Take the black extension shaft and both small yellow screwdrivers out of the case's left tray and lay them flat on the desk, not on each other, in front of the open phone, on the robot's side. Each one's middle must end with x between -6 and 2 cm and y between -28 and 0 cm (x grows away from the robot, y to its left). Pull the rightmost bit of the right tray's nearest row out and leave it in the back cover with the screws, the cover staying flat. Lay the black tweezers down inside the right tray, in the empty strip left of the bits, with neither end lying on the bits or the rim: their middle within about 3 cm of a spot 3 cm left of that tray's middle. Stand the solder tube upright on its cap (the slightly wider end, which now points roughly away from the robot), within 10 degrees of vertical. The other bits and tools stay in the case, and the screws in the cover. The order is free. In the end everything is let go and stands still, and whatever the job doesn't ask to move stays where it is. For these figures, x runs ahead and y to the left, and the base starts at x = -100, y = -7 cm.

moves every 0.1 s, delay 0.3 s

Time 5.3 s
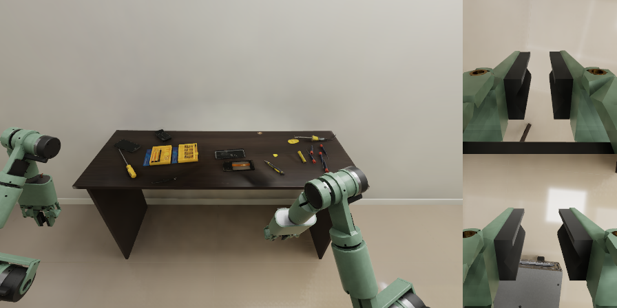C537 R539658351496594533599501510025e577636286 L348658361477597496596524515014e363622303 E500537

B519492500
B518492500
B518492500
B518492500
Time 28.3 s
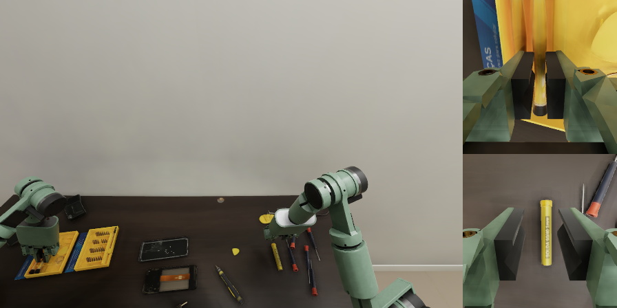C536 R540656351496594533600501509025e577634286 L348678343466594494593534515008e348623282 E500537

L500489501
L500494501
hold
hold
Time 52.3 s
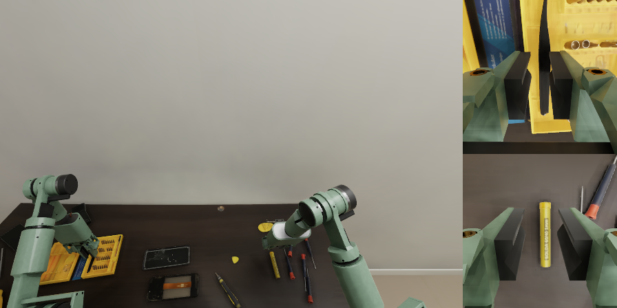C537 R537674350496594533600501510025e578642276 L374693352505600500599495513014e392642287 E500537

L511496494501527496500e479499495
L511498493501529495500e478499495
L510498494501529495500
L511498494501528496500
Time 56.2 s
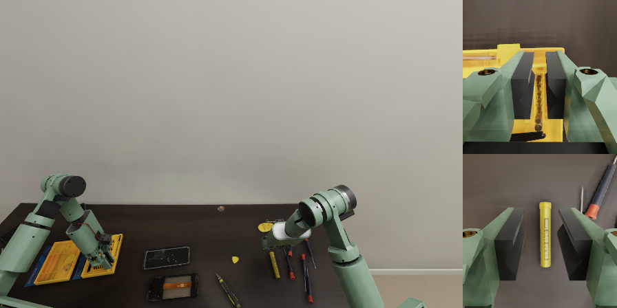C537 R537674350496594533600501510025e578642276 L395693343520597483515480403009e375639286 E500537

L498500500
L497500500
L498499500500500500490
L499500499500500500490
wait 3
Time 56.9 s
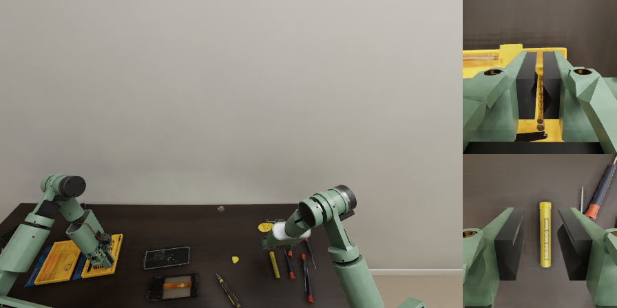C537 R537674350496594533600501510025e578642276 L395693344520597484514481403002e374639286 E500537

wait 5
L500499500500500500514
L500499500500500500512
L500499500500500500511
L500500500
hold
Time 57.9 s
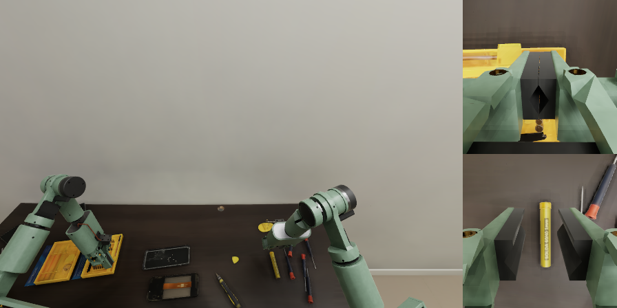C537 R537674350496594533600501510025e578642276 L395693343520597484514481403005e374639286 E500537

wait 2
L499499500
L498499500
L498500500500500500489
L499500500500500500489
hold
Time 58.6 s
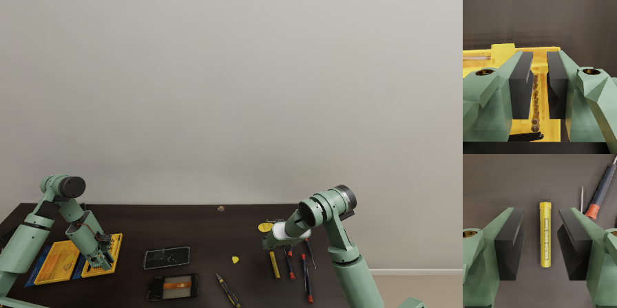C537 R537674350496594533600501510025e578642276 L395693343520597483514480403010e374639286 E500537

hold
hold
hold
hold
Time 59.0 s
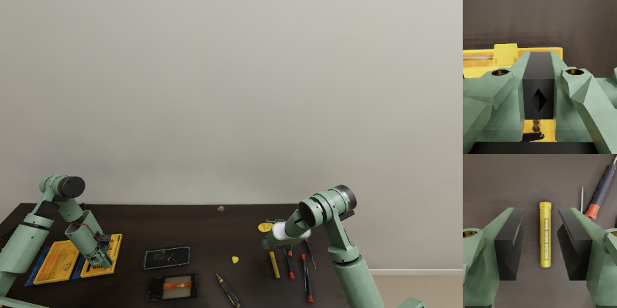C537 R537674350496594533600501510025e578642276 L394693343520597484514481403000e374639286 E500537

hold
hold
hold
L500499500500500500514
L500499500500500500513
L500500500500500500512
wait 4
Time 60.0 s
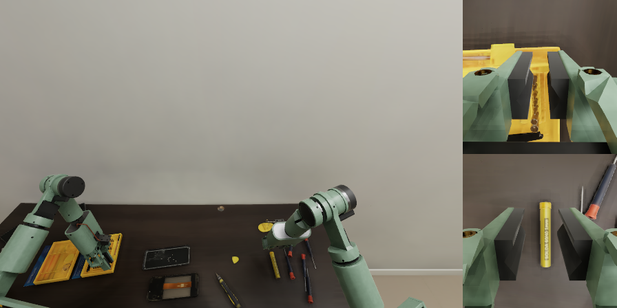C537 R537674350496594533600501510025e578642276 L394693343520597483514480403011e374639286 E500537

L500493501
L500487503
L499486503
L499486503
L500492502
L501498501
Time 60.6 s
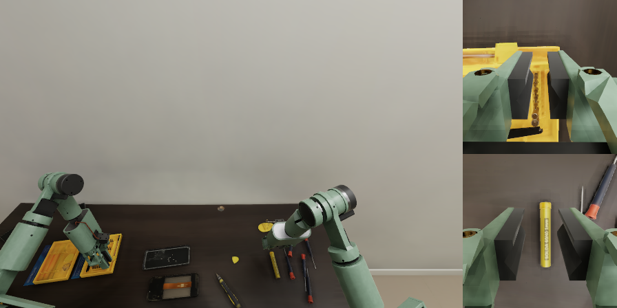C537 R537674350496594533600501510025e578642276 L394690343520597483514480403011e374639287 E500537

hold
hold
L498503501
L497507502501499499500
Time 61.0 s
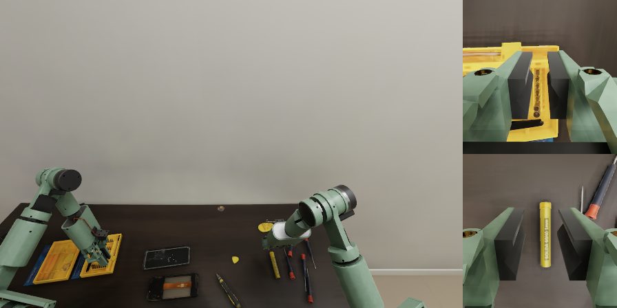C537 R537674350496594533600501510025e578642276 L393688344520597483514480403011e374638288 E500537

L498508501
L499508499
L500507499
L500506498
L500503499
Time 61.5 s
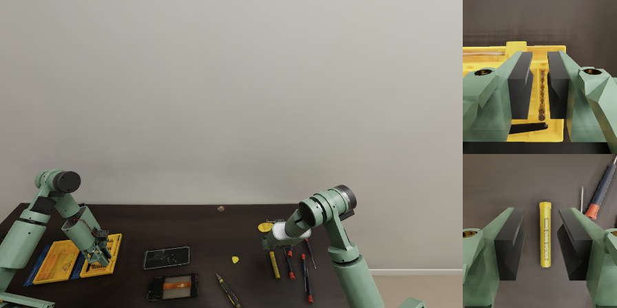C537 R537674350496594533600501510025e578642276 L393690345521597485515481403011e373638287 E500537

hold
hold
hold
L500502499
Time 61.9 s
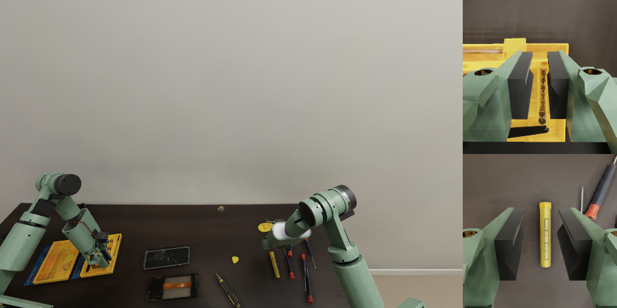C537 R537674350496594533600501510025e578642276 L393692345521597485515481403011e373639286 E500537

L500504498
L500502499500500500489
L500500499500500500489
L500500499500500500495
hold
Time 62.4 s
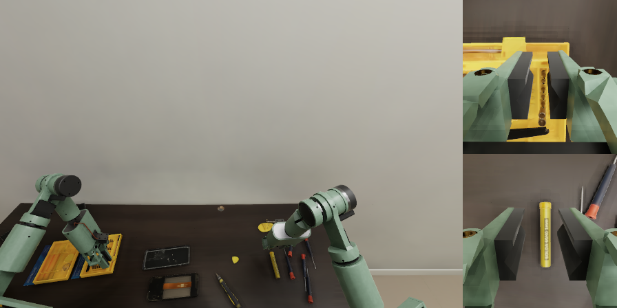C537 R537674350496594533600501510025e578642276 L392693344521597485515481403008e373639286 E500537

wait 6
L500497501
L500494502
L500491503
L499490503
L500489503
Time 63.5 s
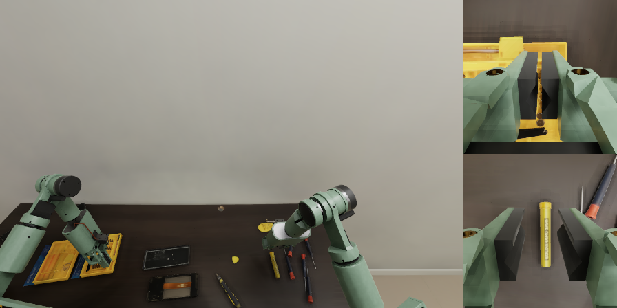C537 R537674350496594533600501510025e578642276 L392693344521597485515481403003e373639286 E500537

L500488503
L500493502
L500498501
hold
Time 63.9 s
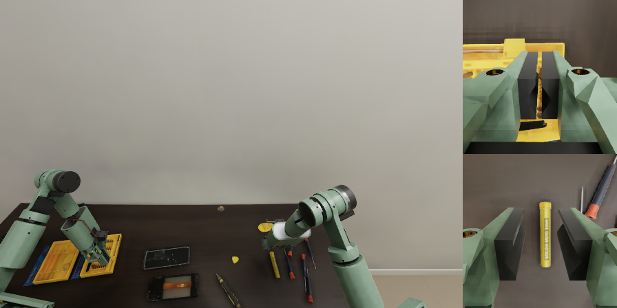C537 R537674350496594533600501510025e578642276 L392689345520597484515481403003e373638288 E500537

hold
L503492501
L506485501500499499498
L526489504504494495498
L544495506508490492498
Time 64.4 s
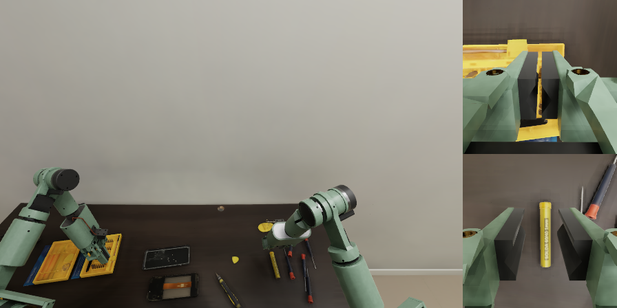C537 R537674350496594533600501510025e578642276 L393687345520597484515481403003e374638288 E500537

L550499505512486488498
L548500505514481485498
L543500503514479483498
L540500503515479483498e523512428
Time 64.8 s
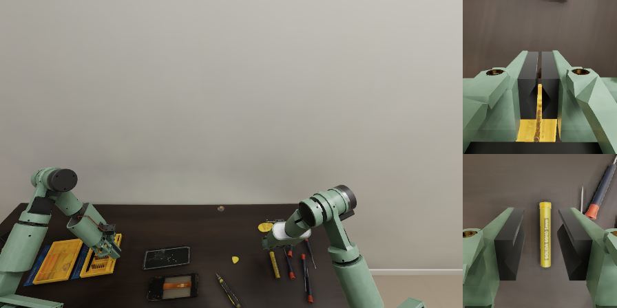C537 R537674350496594533600501510025e578642276 L406683348531595496525488404003e381641284 E500537

L540502503515479484498e523506421
L539503502515480484498
L544509502513481484498
L552514503513481484498e515483425
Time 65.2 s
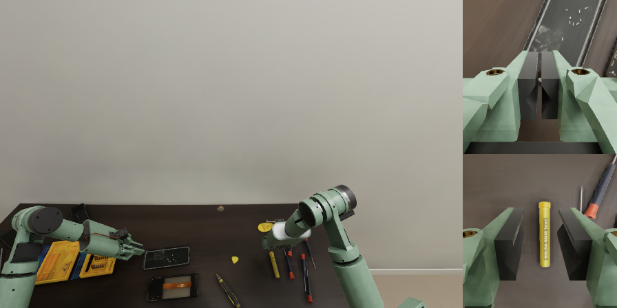C537 R537674350496594533600501510025e578642276 L424683351549582530553500415003e394647257 E500537

L545519501508487490498e491487449
L535524497503495496498
L520517501502498498498
L508512500e484499498
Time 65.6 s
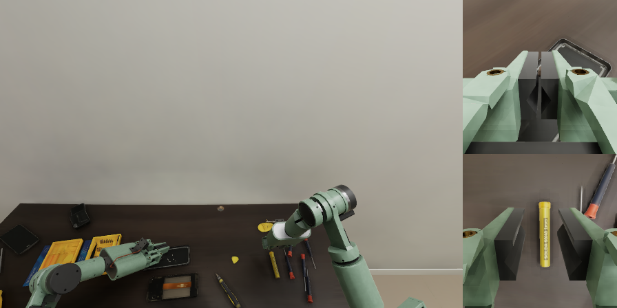C537 R536674350496594533600501510025e578642276 L447689353552560561576500435002e405644227 E500537

L503506500e482500499
hold
hold
hold
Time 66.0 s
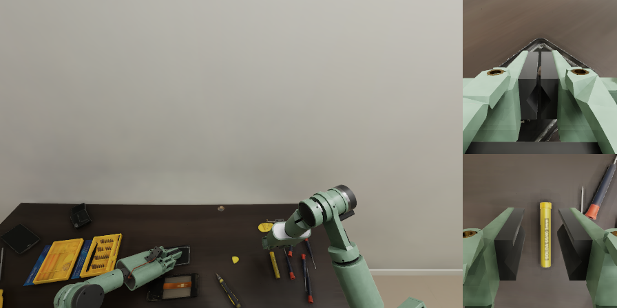C537 R537674350496594533600501510025e578642276 L452693354552558563577500436002e402643223 E500537

L500500500500500500522
L500500500500500500522
L500499500500500500518
hold
hold
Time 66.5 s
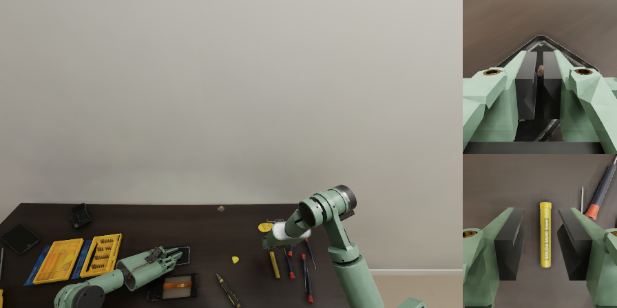C537 R537674350496594533600501510025e578642276 L452693354552558563577500436012e401643223 E500537

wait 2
L498493497
L496486495
L484481493498500502505e475499499
L472477492495500505505e462501505
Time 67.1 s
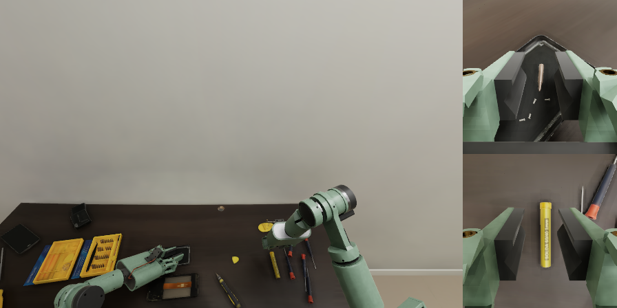C537 R537674350496594533600501510025e578642276 L452693354552558563577500436022e400643223 E500537

L455482496491500509513
L446487499488500511511
L443487501487500512516e446502549
L443487501487501512511e443498555
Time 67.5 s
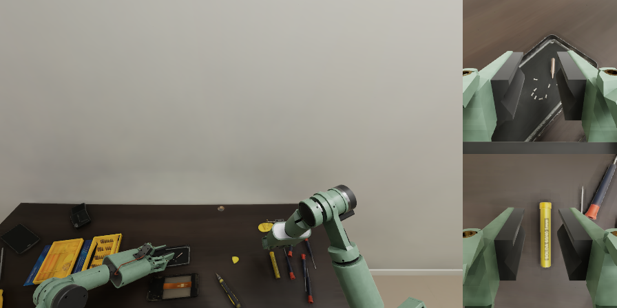C537 R537674350496594533600501510025e578642276 L443686350549564559577499437026e390643225 E500537

L441487502488502513516
L443485502487500512511
L443485502487500512516
L443486502487500511511
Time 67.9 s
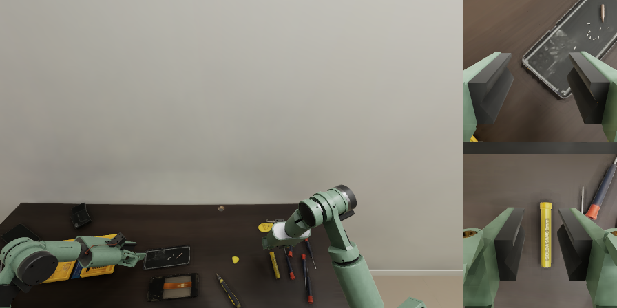C537 R537674350496594533600501510025e578642276 L418681349536583543577500436043e371643245 E500537

L450487502488500510514
L457488502490500509509
L470491502494500506508
L481494501496500504505
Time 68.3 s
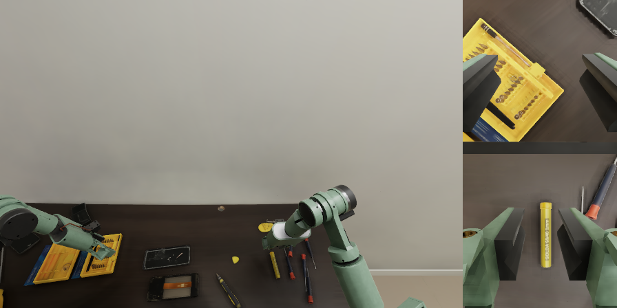C537 R537674350496594533600501510025e578642276 L394675349521594526577500436060e357638266 E500537

L491497500
L498499501
hold
hold
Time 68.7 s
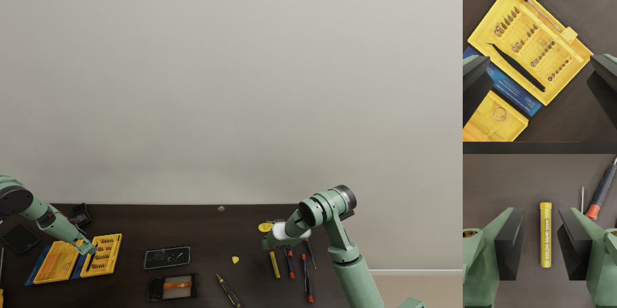C537 R537674350496594533600501510025e579642276 L383672350513598517577501436067e352633276 E500537

hold
R501503498504500500500
R502507496507500501500
R503516493513500502500e538513467
R505523491519500502500e553514453
R508526489519498501500
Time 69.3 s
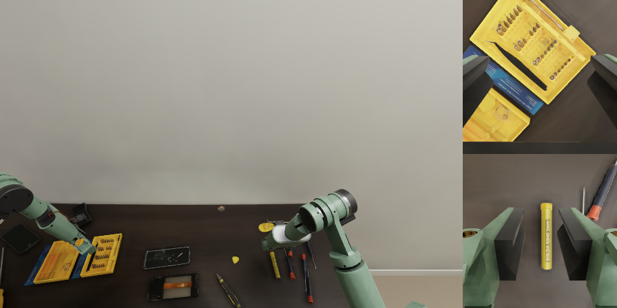C537 R537675350496593537600501510025e582643272 L382672350513598516577501436067e351633276 E500537

R506525488519499501500
R505518491514500500500
R503512492509499500500
R502505498504499500500
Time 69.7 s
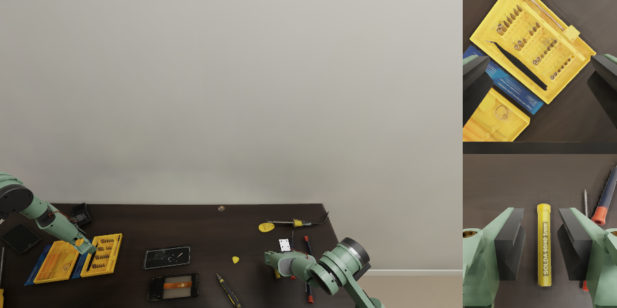C537 R538684347493579561600502509025e599648254 L382672350513598516577501436067e351633276 E500537

R502502499
hold
hold
hold
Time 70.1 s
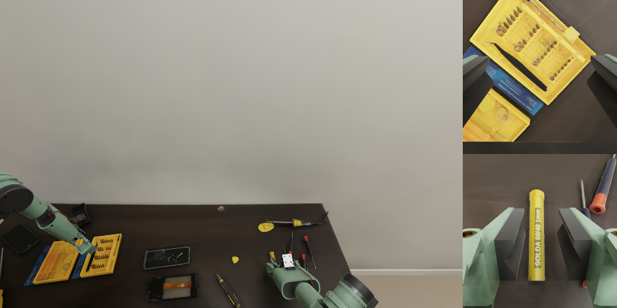C537 R540689344493572569599500510025e608648243 L382672350513598516577501436067e351633276 E500537

R498504505
R496509511501500500500
R496515510
R497518506
R499513502
R500507501
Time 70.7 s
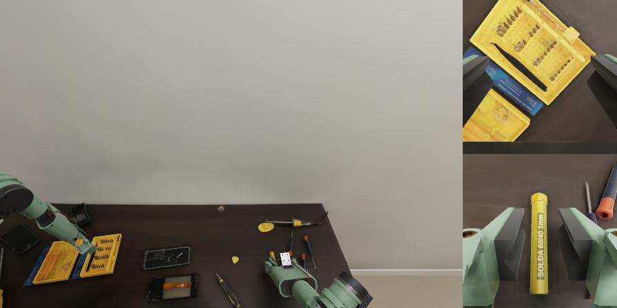C537 R539691347492571570599500510025e608648245 L382672350513598516577501436067e351633276 E500537

R500503500500500501495
R500501500500500501495
R500500500500500500495
R500499500500500500495
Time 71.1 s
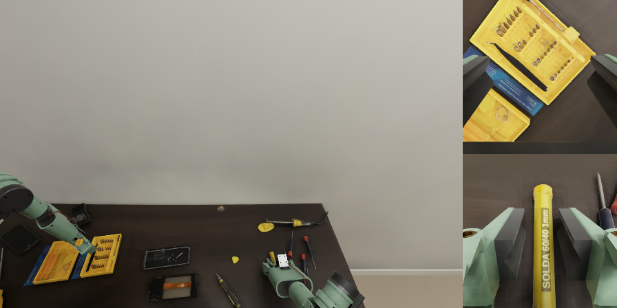C537 R538696349492571570599501510024e608648245 L382672350513598516577501436067e351633276 E500537

R500500500500500500495
R500500500500500500495
R501499500500500500495
R500499500500500500495
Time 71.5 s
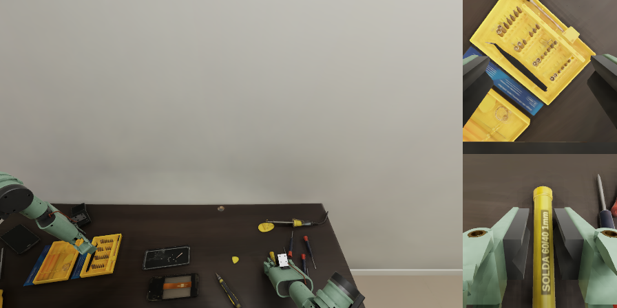C537 R538696349492571570599501511017e608648245 L382672350513598516577501436067e351633276 E500537

R500500500500500500495
R500500500500500500508
hold
R500490500
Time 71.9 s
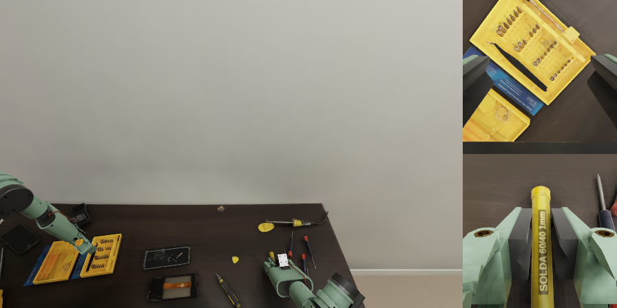C537 R538696349492571570599501511014e608648245 L382672350513598516577501436067e351633276 E500537

R500481500
R500479500
R500480500
R500489500
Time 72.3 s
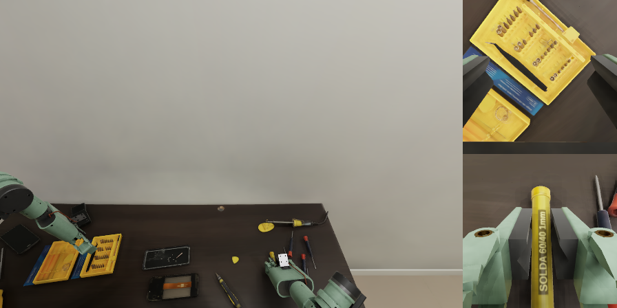C537 R538694348492571570599501511014e608648246 L382672350513598516577501436067e351633276 E500537

R499498500
R500500500
hold
hold
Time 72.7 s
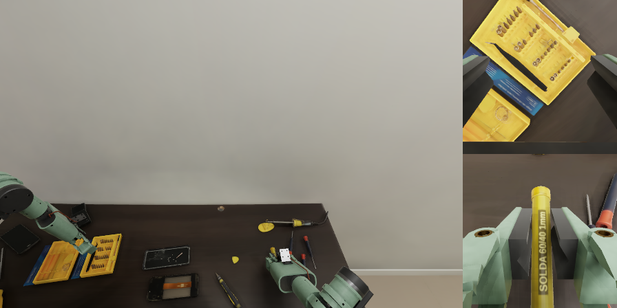C537 R538687348492571570599501511014e607648246 L382672350513598516577501436067e351633276 E500537

R500500500496502502500
R500500499493504503500
R500498499488508507500
R501498498483512510500
R500497498479514512500
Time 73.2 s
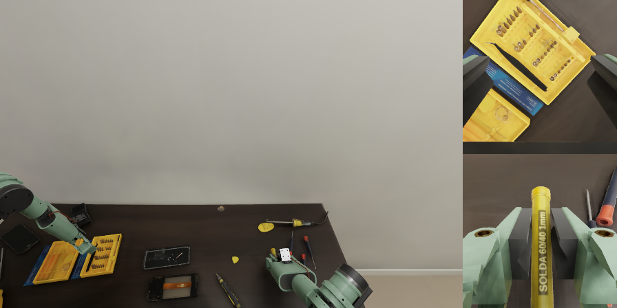C537 R539688348492573567600503508014e604648248 L382672350513598516577501436067e351633276 E500537

R500497497477515513500e474496537
R501497498477516513500e481494541
R500496498477515513500
R501496499477515513500
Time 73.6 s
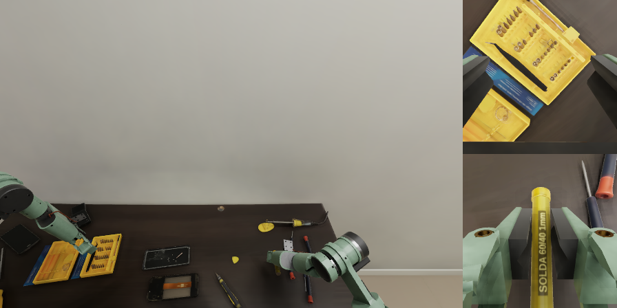C537 R539688347490588546598518487014e593647256 L382672350513598516577501436067e351633276 E500537

R499496498477515514500
R500496498477516514500e499491535
R500497498476516513500e505491534
R501497498477514513500
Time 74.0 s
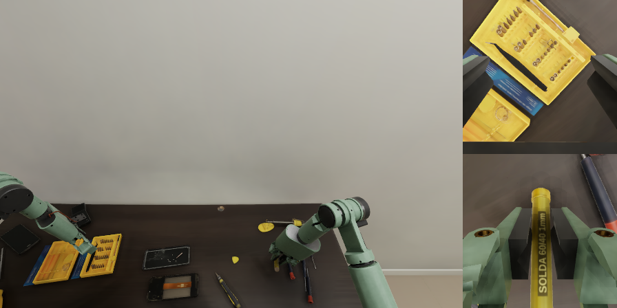C537 R539687345479597516586526457014e585644271 L382672350513598516577501436067e351633276 E500537

R501496498477515513500
R501497498476515513500
R500498499477515514500
R500500499480514512500e512495514
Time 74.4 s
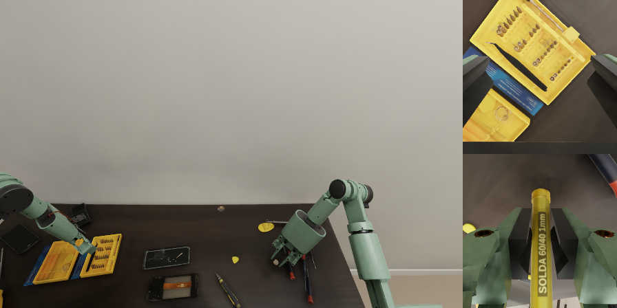C537 R539686343460591488568520429014e585640284 L382672350513598516577501436067e351633276 E500537

R501502499482512510500e514497511
R502509500489507506500
R501515500496503503500
R500512500
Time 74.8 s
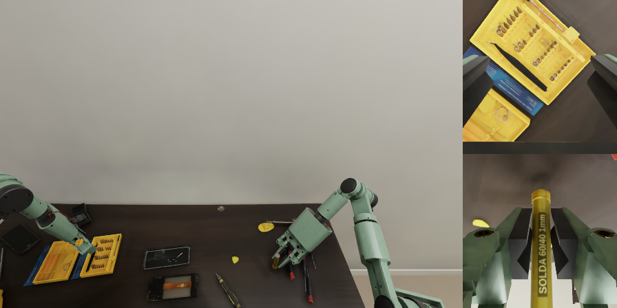C537 R539686342440575471548504412014e587638291 L382672350513598516577501436067e351633276 E500537

R500507500
R500503500
hold
hold
